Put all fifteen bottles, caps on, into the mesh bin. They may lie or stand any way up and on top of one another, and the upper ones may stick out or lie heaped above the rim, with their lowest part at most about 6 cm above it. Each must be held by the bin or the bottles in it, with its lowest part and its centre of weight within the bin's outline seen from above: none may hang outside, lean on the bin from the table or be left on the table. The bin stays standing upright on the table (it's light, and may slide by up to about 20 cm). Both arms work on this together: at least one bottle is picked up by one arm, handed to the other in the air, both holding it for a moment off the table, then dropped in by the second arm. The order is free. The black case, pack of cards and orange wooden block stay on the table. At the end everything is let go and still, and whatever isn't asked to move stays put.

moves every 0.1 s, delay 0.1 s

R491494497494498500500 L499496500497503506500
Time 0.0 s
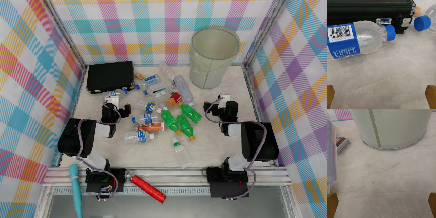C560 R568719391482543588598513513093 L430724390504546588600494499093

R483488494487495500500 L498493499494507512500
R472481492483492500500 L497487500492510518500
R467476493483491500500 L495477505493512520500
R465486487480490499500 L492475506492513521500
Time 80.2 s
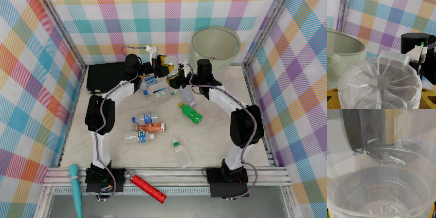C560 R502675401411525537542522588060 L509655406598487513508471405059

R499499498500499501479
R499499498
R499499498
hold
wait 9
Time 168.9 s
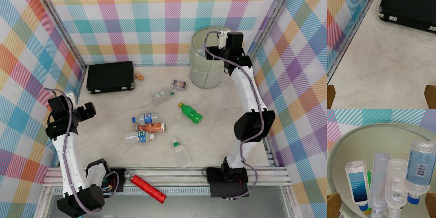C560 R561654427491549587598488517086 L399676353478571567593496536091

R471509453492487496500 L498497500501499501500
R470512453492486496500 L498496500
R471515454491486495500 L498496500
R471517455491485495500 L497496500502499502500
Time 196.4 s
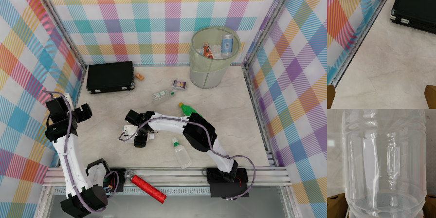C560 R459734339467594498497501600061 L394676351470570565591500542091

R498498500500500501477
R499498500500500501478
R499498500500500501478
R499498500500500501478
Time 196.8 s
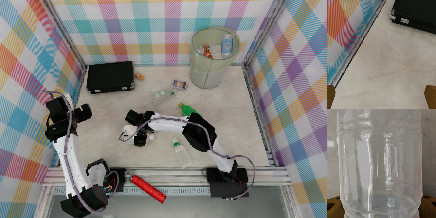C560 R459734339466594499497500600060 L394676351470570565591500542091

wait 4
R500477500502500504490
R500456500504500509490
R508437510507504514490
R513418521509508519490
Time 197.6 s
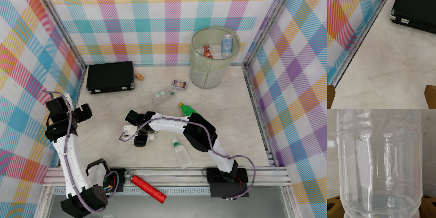C560 R461731338465594499497500600060 L394676351470570565591500542091

R508430522508507517490
R512435531509511517490
R519443536508513516490
R527442539508516516490
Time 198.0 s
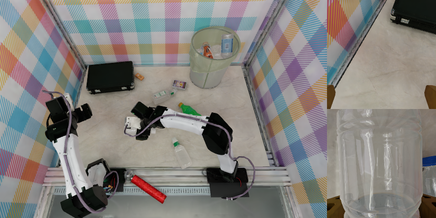C560 R464713343451587509503492600060 L394676351470570565591500542091

R527430543510517519490
R525424545511518521490
R526426544512518521490
R527431543512518519490
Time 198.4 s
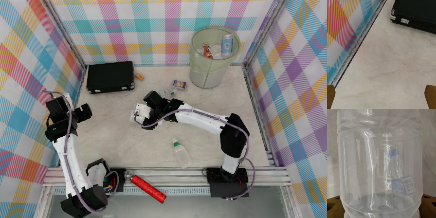C560 R472695355440577523520486597060 L394676351470570565591500542091

R529435543511518518490
R529435543512518517490
R531435544513518517490
R532434543513518517490
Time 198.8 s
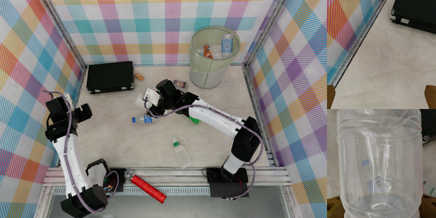C560 R481680367434565539537482591060 L394676351470570565591500542091

R533433543514518517490
R533431543515518517490
R533428543516518518490
R524438532514515515490
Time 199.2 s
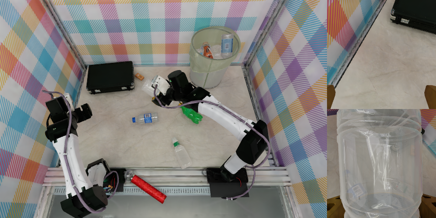C560 R489670378434555551550481584060 L394676351470570565591500542091

R525433533515515515490
R528427535516515516490
R526432530515514515490
R530429533516515515490
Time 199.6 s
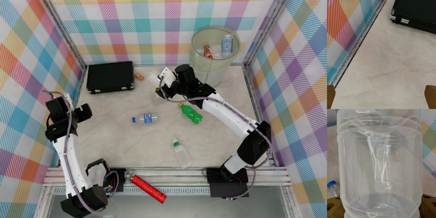C560 R494663386436548560558480579060 L394676351470570565591500542091

R531429532517515515490
R527434527516513513490
R531432531517514514490
R533431532517515514490
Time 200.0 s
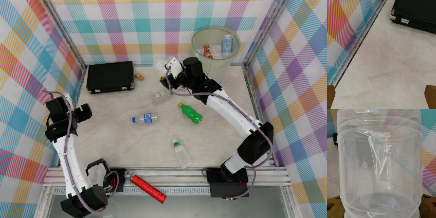C560 R499655393438539567565479573060 L394676351470570565591500542091

R528438526515513512490
R530437530516514513490
R532440532515514512490
R537441539516516513490
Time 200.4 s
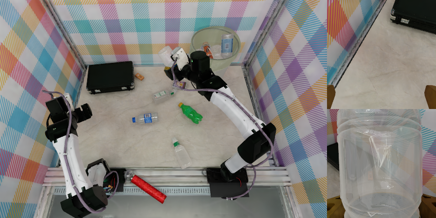C560 R506643401442527577574478564060 L394676351470570565591500542091

R540441543516517513490
R539446542515516512490
R538448540515515512490
R531455529513513510490
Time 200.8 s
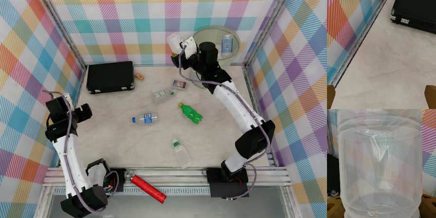C560 R514636412448518584581479555060 L394676351470570565591500542091

R532456528513513510490
R534454530513513510490
R531457525512512509490
R535459527512513508490
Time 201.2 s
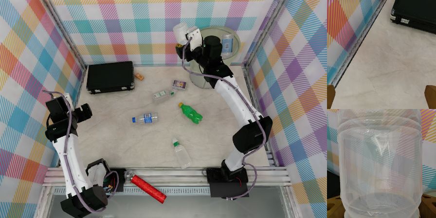C560 R521631420454510588586480547060 L394676351470570565591500542092

R536462528512513508490
R540462534512514509490
R544465537512514509490
R545470537510514509490
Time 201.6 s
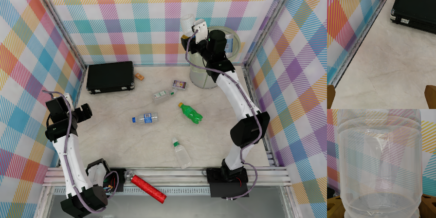C560 R527628429460505591590481540060 L394676351470570565591500542092

R543473535509514509490
R541478533507514509490
R540484532505513509490
R539491532502513511490
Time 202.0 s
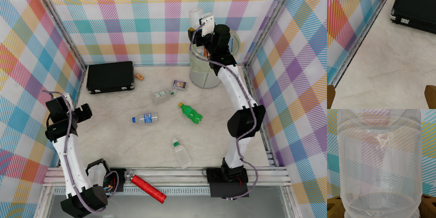C560 R537629441468503595594486532060 L394676351470570565591500542092

R538498532500514512490
R534506530498514514490
R531514528496513515490
R527521523496512515490
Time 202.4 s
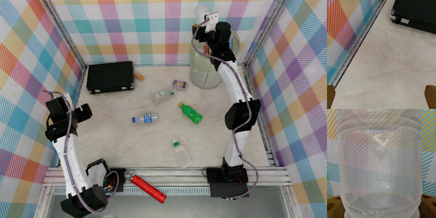C560 R542636451475506597597497525060 L394676351470570565591500542092

R525523519497511513490
R523522514499510511490
R521521511500509508490
R520519510502509506490
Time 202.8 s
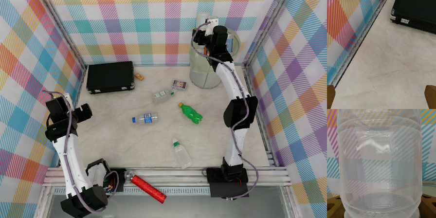C560 R543646453477511597597506522060 L394676351470570565591500542092

R520506508504509505490
R520500507505508504490
R519496507506508503490
R519498506505507503490
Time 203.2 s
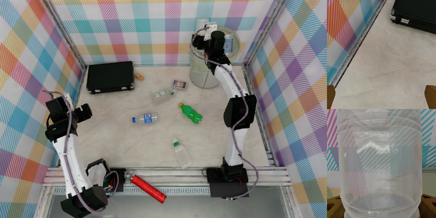C560 R544652454478513597597508521060 L394676351470570565591500542092

R519499506505507503490
R518498505504507503490
R518497505505507503490
R518496505505507503490
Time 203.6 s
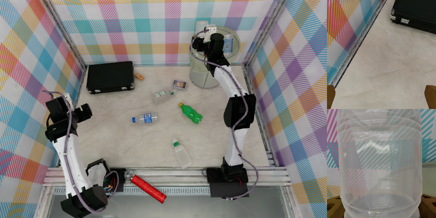C560 R544655454478514597598508521060 L394676351470570565591500542092

R518496505505507502490
R518493505505507502528
R517491505505507502528
R517490504505507502521
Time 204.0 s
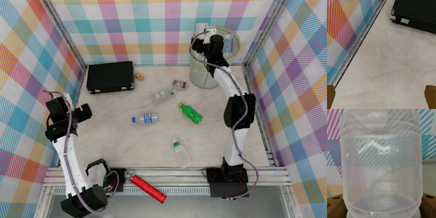C560 R544657454479513597598508520086 L394676351470570565591500542092

R517491504504507502500
R517491504504507502500
R517491504504507502500
R515492504503506502500
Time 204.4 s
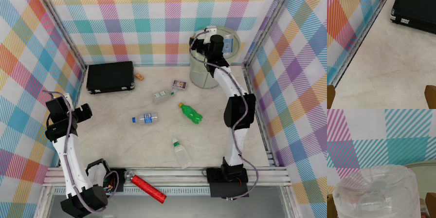C560 R545656455481512597598508518087 L394676351470570565591500542092

R512495503502504502500
R506497502
hold
hold
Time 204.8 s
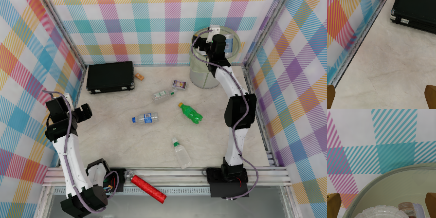C560 R549654455485510598598510514087 L394676351470570565591500542092

R498500500
R498500500
R498500500
R498500500
R498500500
R498500500
hold
R498500500
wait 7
R498496486494500500500
R497493472487500500500
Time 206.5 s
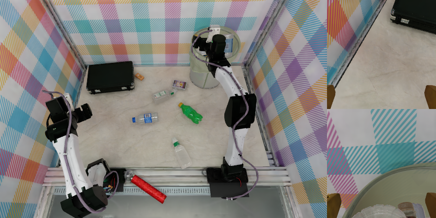C560 R549656455485513598598510514087 L394676351470570565591500542092

R496490458481500500500
R493478446481499501500
R491466440484499502500
R491465439485500503500
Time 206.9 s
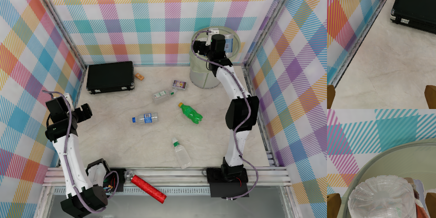C560 R546656444483531593598513514087 L394676351470570565591500542092

R493476440484501503500
R494489441482501502500
R495499441483501501500
R495501441484501501500
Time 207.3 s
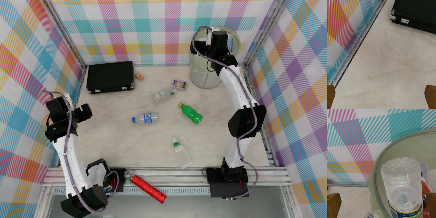C560 R542652431480544588597518513087 L394676351470570565591500542092

R495503440487501502500
R495509440487502501500
R496516442487502501500
R496518446488502501500
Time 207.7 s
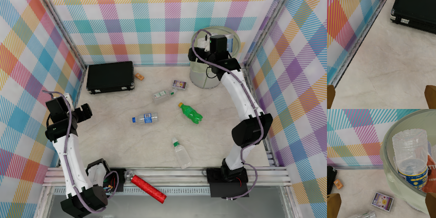C560 R539653418478551583597521513087 L394676351470570565591500542092

R497520447489501501500
R498519447489501500500
R498517447490501500500
R498516447491501500500
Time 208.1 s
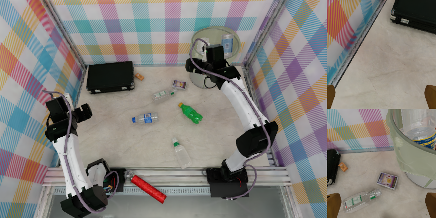C560 R535661403475560576596524512087 L394676351470570565591500542092

R499518447491501500500
R500520448490501499500
R500521449490501499500
R501522449490500498500
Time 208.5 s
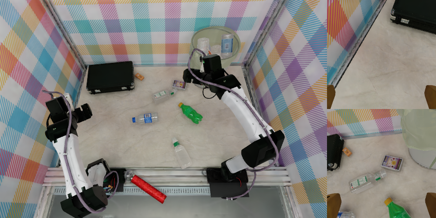C560 R532665392473564572596526512087 L394676351470570565591500542092

R501524448489500498500
R502523448490500497500
R502523448490499497500
R503524448489499496500
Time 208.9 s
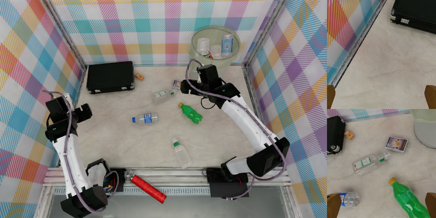C560 R528671379470570565595527514087 L394676351470570565591500542092

R504525449489499496500
R505526449489499495500
R506527448489498494500
R506526448489497493500
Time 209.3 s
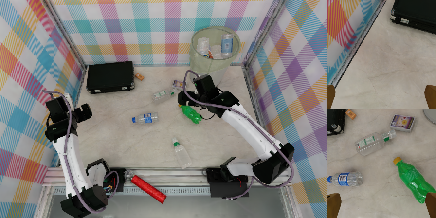C560 R525677366468576557595528516087 L394676351470570565591500542092

R507526449489497493500
R508527449489497492500
R509528449490496491500
R509528450490495490500
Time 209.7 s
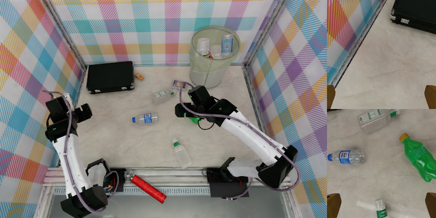C560 R521684352467582546594526522087 L394676351470570565591500542092

R510528450490495490500
R511527452490495489500
R513528452491494488500
R514527452492494487500
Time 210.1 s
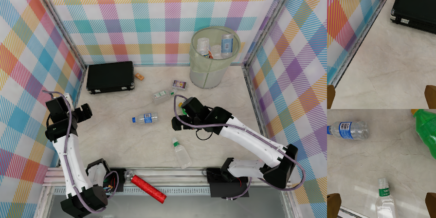C560 R517690338468588535593522530087 L394676351470570565591500542092

R515528452492493486500
R515527454493493486500
R518521468495496488500
R520521472496497487500
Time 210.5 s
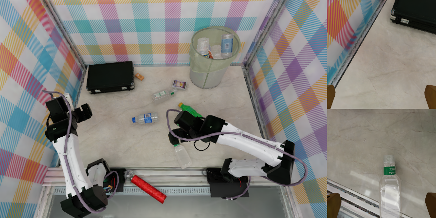C560 R515695326470591527591519538087 L394676351470570565591500542092

R520521475496497486500
R519523472496495485500
R520521479497497486500
R522520484498499485500
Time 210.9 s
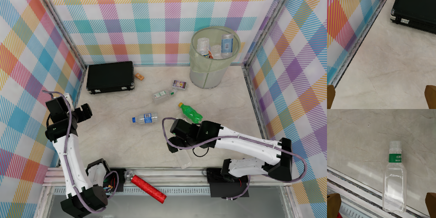C560 R513698320472593523589516543087 L394676351470570565591500542092

R523519486498500485500
R523519487498500485500
R523517488499500486500
R523515489499500487500
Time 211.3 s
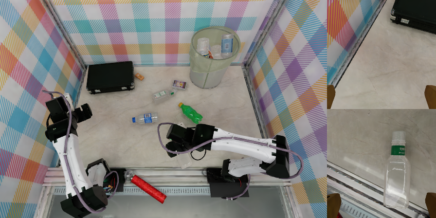C560 R512701317476595520589513544087 L394676351470570565591500542092

R523515489499500487500
R523515490499500486500
R524514491500500486500
R524511493500500488500
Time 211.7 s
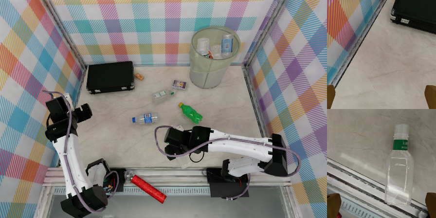C560 R512703314480596518589510545087 L394676351470570565591500542092

R524508496501500490500
R525507498501501490500
R525507498501501490500
R525507498501501490500
R525507498501500490500
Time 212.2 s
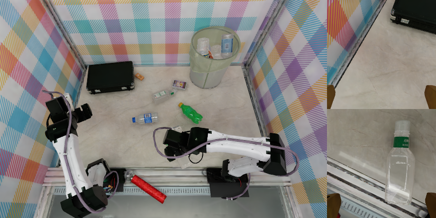C560 R512704314481597518589509545087 L394676351470570565591500542092

R523506497501500491500
R518504497500500493500
R511500498500500496500
R506499499
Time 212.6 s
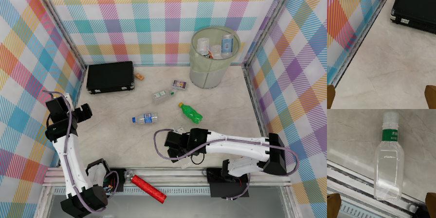C560 R517706313489598519589501545087 L394676351470570565591500542092

R503498500
hold
hold
hold
